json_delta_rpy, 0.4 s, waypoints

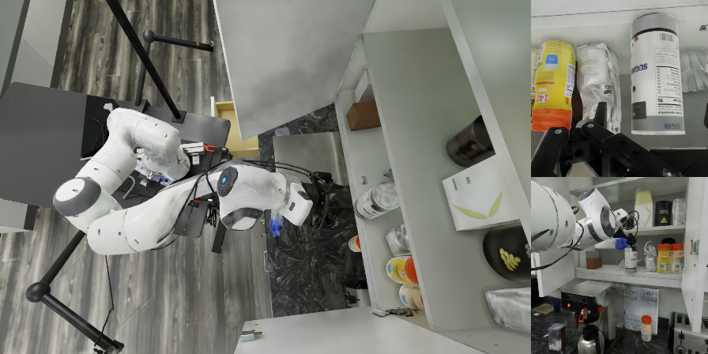R 663 -153 682, 84 14 -53, -16 99 0, 88. Camera 491 -353 1421, -6 30 -95, 98 19 0

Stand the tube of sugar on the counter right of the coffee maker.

{"arm": {"position": {"x": 6.7, "y": 18.8, "z": -6.2}, "rotation": {"roll": 0.1, "pitch": -2.1, "yaw": 3.2}}}
